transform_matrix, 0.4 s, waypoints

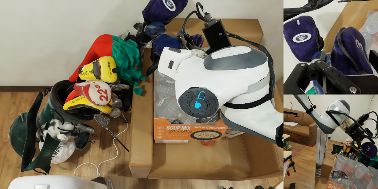R 672 -124 404, 62 -59 -52, -72 -17 -67, 74. Camera 389 243 906, 38 -24 -89, -54 -84 0
matrix: -0.308 -0.722 0.619 0.672 -0.790 -0.169 -0.590 -0.124 0.530 -0.671 -0.519 0.404; gripper: 0.074

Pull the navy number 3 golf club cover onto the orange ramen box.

matrix: -0.287 -0.769 0.571 0.601 -0.795 -0.141 -0.589 -0.190 0.534 -0.623 -0.571 0.325; gripper: 0.034
